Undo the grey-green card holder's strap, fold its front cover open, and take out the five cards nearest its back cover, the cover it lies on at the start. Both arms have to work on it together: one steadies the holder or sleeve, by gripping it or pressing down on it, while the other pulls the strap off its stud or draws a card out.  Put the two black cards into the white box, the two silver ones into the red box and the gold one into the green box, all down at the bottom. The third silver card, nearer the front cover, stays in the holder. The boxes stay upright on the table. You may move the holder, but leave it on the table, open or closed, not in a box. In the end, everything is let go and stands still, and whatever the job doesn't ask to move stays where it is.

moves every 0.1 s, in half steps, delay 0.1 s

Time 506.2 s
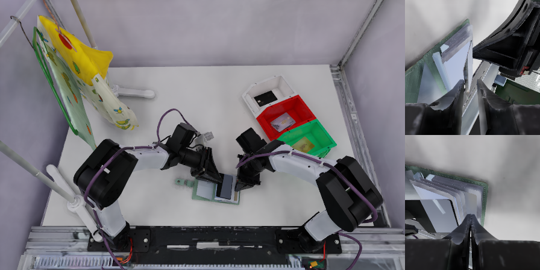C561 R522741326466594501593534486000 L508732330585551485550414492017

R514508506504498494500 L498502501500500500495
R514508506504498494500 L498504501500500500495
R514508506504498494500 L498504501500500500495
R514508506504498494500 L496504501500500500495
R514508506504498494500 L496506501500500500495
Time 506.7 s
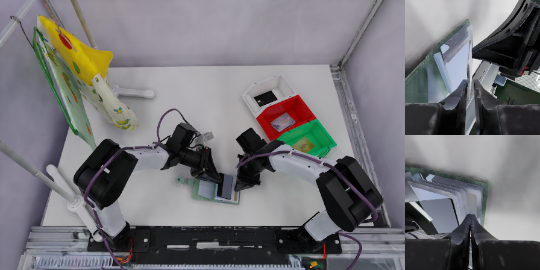C561 R522741326466594501593534486000 L508732330585551485550414492008

R514508506504498494500 L496506501500500500495
R514508506504498494500 L498504501
R514508506504498494500 L498504501
R514508506504498494500 L498504501
R514508506504498494500 L498504501
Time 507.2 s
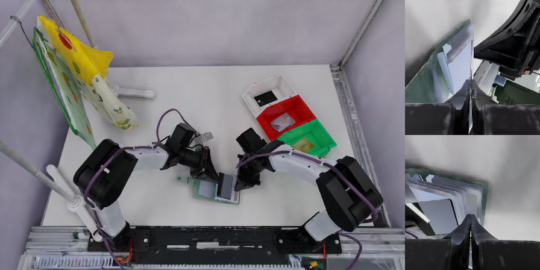C561 R522741326466594501593534486000 L507732331585551485550414493000

R514508506504498494500 L496504501
R514508506504498494500 L494502500
R514508506504498494500 L492500501
R514508506504498494500 L492498501
R514508506504498494500 L491498499
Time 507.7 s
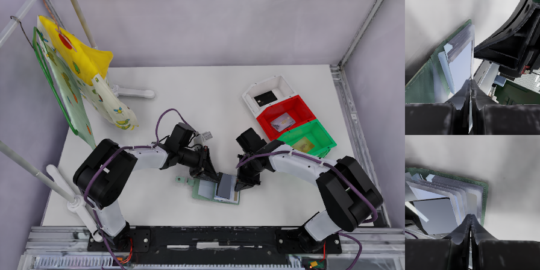C561 R522741326466594501593534486000 L507732331585551485550414493000

R514508506504498494500 L491496497
R516508505504498494500 L490494495
R516508505504498494500 L490494495
R514508506504498494500 L487492494
R514508506504498494500 L487490492
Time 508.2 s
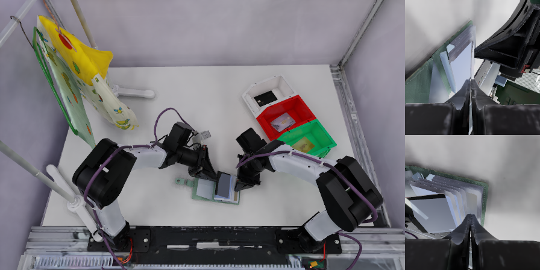C561 R522741326466594501593534486000 L506732332585550486550414492000

R514508506504498494500 L489490491
R516508505504498494500 L491492490
R514508506504498494500 L494492489
R514508506504498494500 L494492489
R514508506504498494500 L495492491
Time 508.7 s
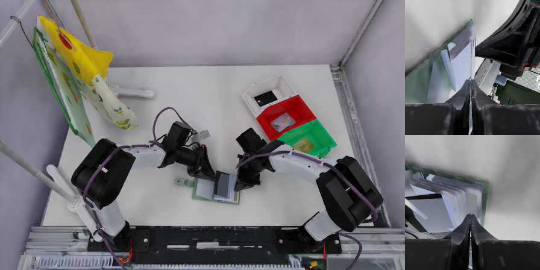C561 R522741326466594501593534486000 L505731332585550486550414492000

R516508505504498494500 L496496493
R516508505504498494500 L499498496
R516508505504498494500
R516508505504498494500
R516508505504498494500
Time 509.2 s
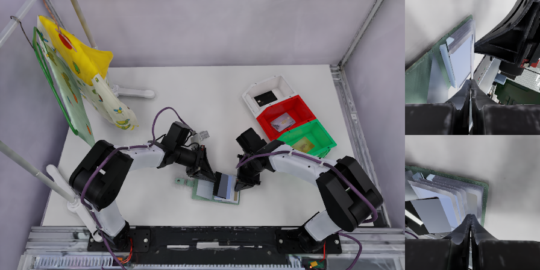C561 R521741326466594501593534486000 L504731331585551485550414492000

R516508505504498494500
R516508505504498494500
R516508505504498494500
R516508505504498494500 L494496502
R516508505504498494500 L486492502
R516508505504498494500 L476488504
R516508505504498494500 L468484506
R516508505504498494500 L463478503
R516508505504498492500 L459476503
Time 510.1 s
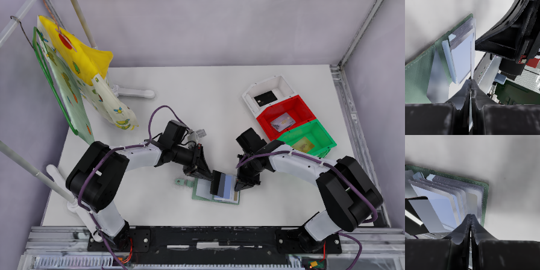C561 R521741326466594501593534486000 L501729332585551486550414492000

R516508505504498492500 L460470500
R516508505504498492500 L462466500
R516508505504498492500 L468460500
R516508505504498492500 L472454503
R516508505504498492500 L483462507
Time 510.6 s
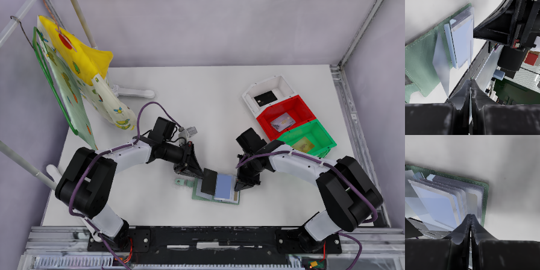C561 R521741326466594501593534486000 L494724332585550486550414493000

R516508505504498492500 L492474507
R516508505504498492500 L497488505
R516508505504498492500 L499494504
R516508505504498492500 L501494508
R516508505504498492500 L501494510
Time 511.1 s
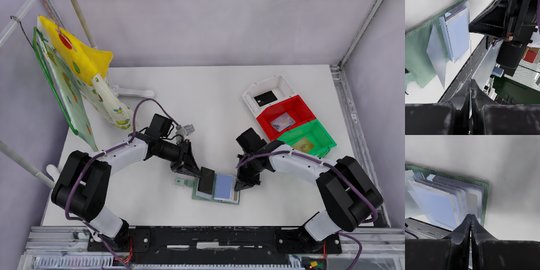C561 R521741326466594501593534486000 L492721332585550485550414492000

R516508505504498492500 L501498508
R516508505504498492500 L499502504
R516508505504498492500 L500506500
R516508505504498492500 L500506500
R516508505504498492500 L500506500
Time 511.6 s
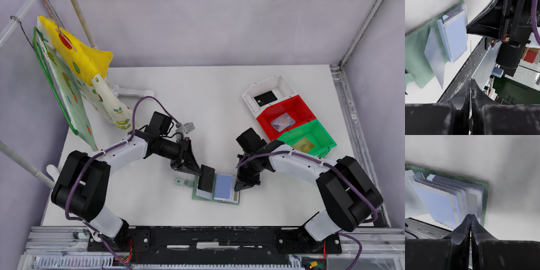C561 R521741326466594501593534486000 L492719333585550485550414492000

R516508505504498492500 L500504500
R516508505504498492500
R516508505504498492500
R516508505504498492500
R518494505504498492500
R520478504504498492500
R522464503504498492500
R527450504504498492500
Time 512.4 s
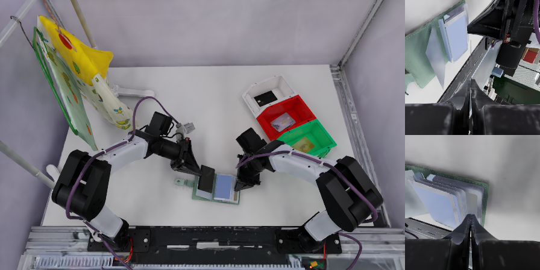C561 R522741326466594501593534486000 L492720333585550485550414492000

R524436503507498510530
R517422507512498530530
R509414508515496548526
R506418500514494556500
R496424495513490559500
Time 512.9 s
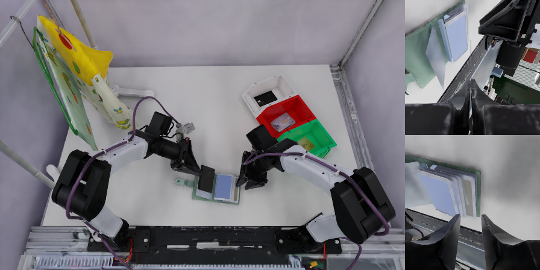C561 R526735326460591505590540484029 L492720333585550485550414492000

R489422497514490563500
R483418499517488566500
R479416500518488568500
R475416502520488567500
R472414503522488569500
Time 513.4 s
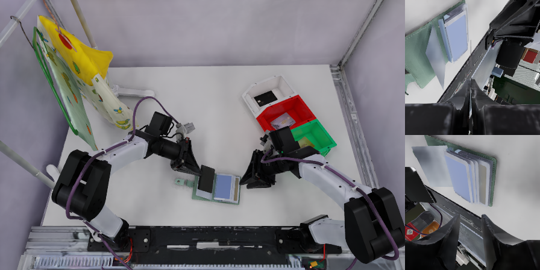C561 R526728325434575508573566483029 L492720333585550485550414492000

R467414502522490569500 L500488500497498484500
R464412505523492570500 L498476501497498470500
R460410507523492570500 L500464500494498456500
R459406511523494570500 L501458491492500448500
R460404513524494568500 L517448486493502446500
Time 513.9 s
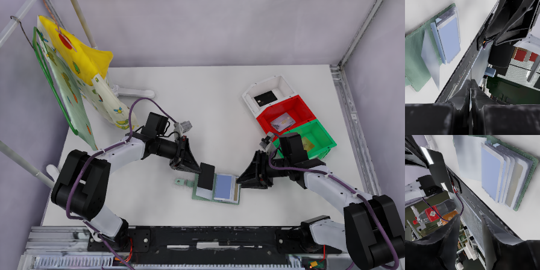C561 R521722325414549510548587487029 L492717334591540486539408495000

R463406514525494564500 L525442488495502447500
R469412514524494555500 L527444491500502454500
R474420510523492545500 L527448491503502463500
R479426507523492539500 L525456492503502472500
R483430506523494532500 L524462488503502478500
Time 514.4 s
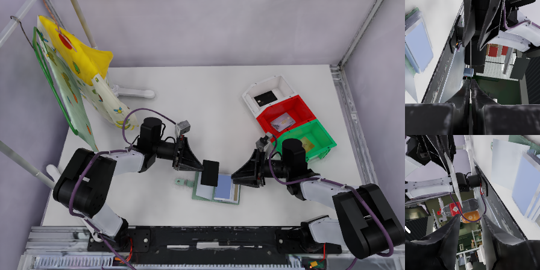C561 R515715327404523514522597489029 L495711334598514487515401501000

R486440502522494529500 L521470487502502480500
R490446501521494525500 L517476486501500483500
R490448501520494523500 L517480486501500485500
R491452499517494522500 L515480487501498485500
R493456498518494517500 L511484488503498489500
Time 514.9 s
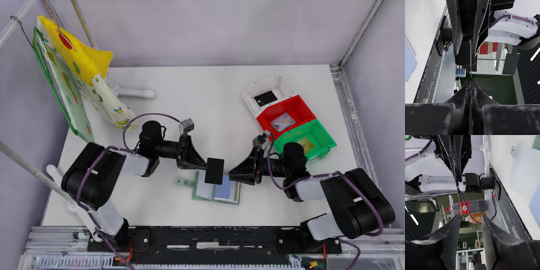C561 R512711328402510515509599493029 L498706334599504485504400501000

R497462497517496513500 L506490487502496493500
R499466498516496510500 L505494490
R501472497515496508500 L503498491
R502476499512496505500 L503500491
R502480499512496505500 L503500491
